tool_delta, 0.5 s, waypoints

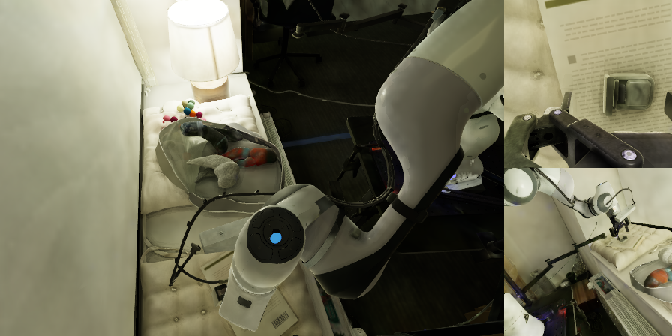R -16 637 82, -13 99 -5, 91 14 38, 88. Camera 756, 0 84 55, 100 0 0

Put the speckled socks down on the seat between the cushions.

R621528420501500509499
